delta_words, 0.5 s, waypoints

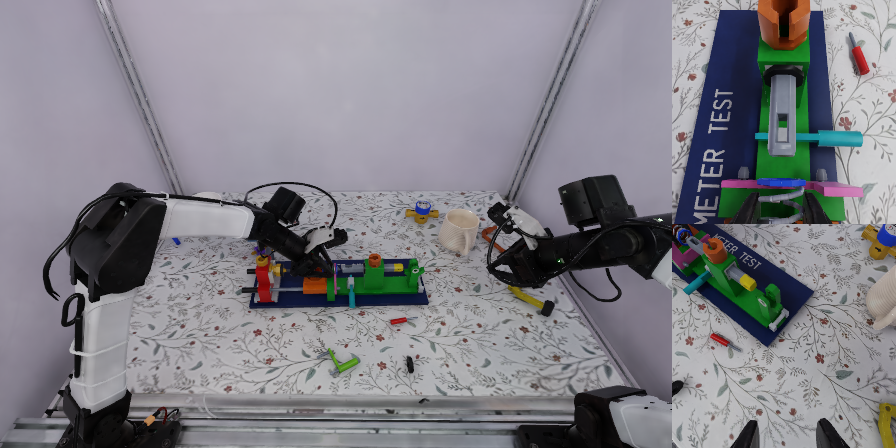R 302 456 418, -43 74 51, 76 0 65, 33. L -27 578 520, 71 71 1, 2 0 -100, 24. Camera 660, -1 64 77, 100 2 0

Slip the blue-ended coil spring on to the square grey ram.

R right 0 tipaway 0 close 1 L right 9 up 1 away 2 tipaway 0 close 24
